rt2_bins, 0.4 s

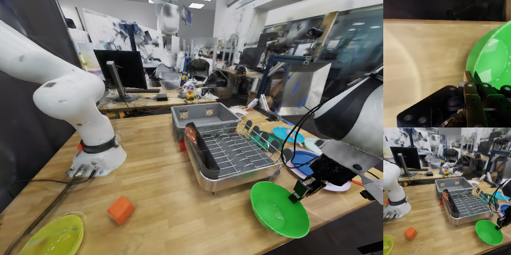R 368 161 66, -1 36 -93, -1 93 36, 4. Camera 272 552 469, 80 -25 -55, -28 -96 2

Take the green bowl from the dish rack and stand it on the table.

0 129 129 127 129 128 128 165
